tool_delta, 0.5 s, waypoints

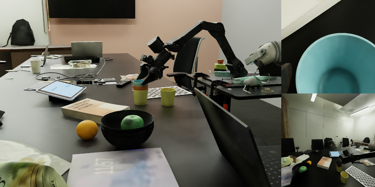R 1 279 1319, -69 69 -23, -32 0 95, 86. Camera 400, 0 25 97, 100 0 0

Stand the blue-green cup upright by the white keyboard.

R500500504500500500495
